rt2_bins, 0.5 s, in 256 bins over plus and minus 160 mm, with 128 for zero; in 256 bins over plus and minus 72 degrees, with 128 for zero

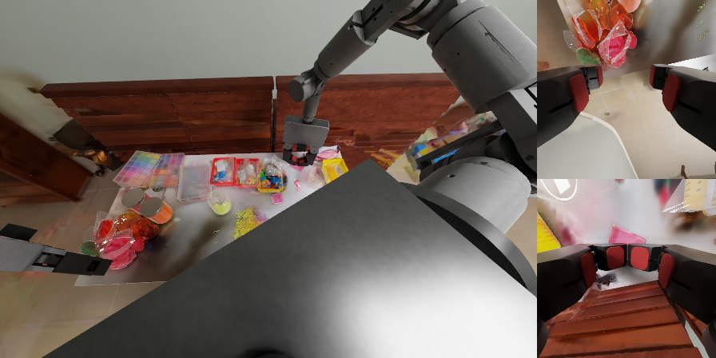R 517 -453 -7, 0 0 -100, 71 71 0, 1. L 448 370 216, 0 1 -100, -71 -70 -1, 106. Base. Head -32 58. Camera 131 -31 735, 45 -28 -85, -53 -85 0

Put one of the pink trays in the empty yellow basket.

0 163 128 127 128 129 91 255 128 128 128 128 128 128 0 128 128 128 128 128
